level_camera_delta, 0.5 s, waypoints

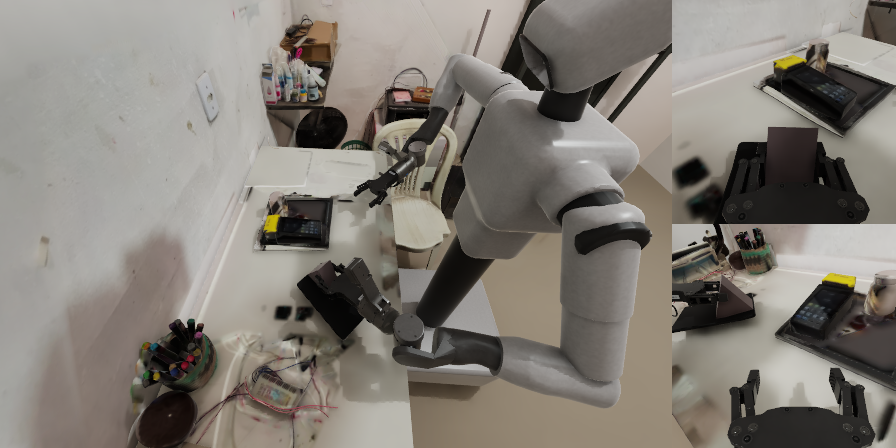R 95 626 652, -76 24 -61, -59 13 79, 72. L -25 635 374, -68 21 70, 71 -1 70, 47. Camera 721, 0 76 65, 100 0 0

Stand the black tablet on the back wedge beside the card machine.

R500500500500500500501 L501422658462516539455
